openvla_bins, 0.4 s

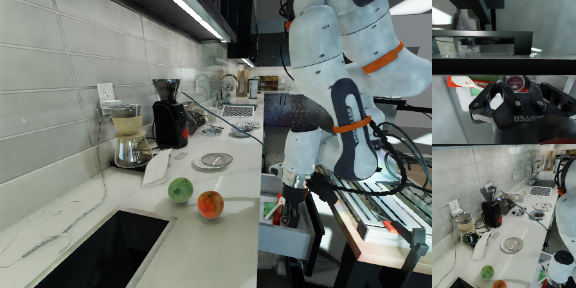R 250 275 616, 1 94 35, -26 34 -91, 50. Camera 340, 0 -94 -35

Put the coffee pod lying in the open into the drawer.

128 130 129 129 128 128 186
